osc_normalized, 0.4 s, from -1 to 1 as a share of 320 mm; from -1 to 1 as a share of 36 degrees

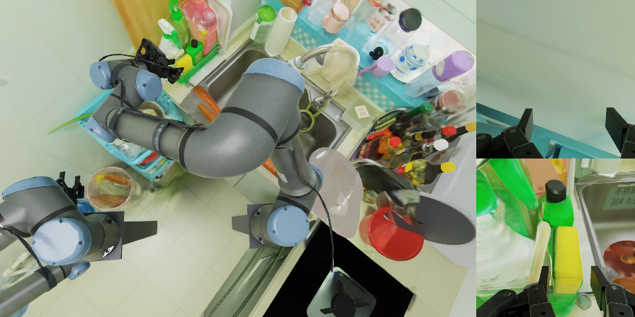R 605 32 959, 56 -60 -58, -73 -68 0, 41. L 264 531 624, 99 6 -11, 8 35 93, 71. Camera 34 -57 1748, 25 -15 -96, -6 -99 14

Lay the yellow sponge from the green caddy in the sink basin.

[0.008, -0.007, -0.008, 0.000, 0.000, 0.000, 0.06, 0.000, 0.000, 0.000, 0.000, 0.000, 0.000, -0.61]
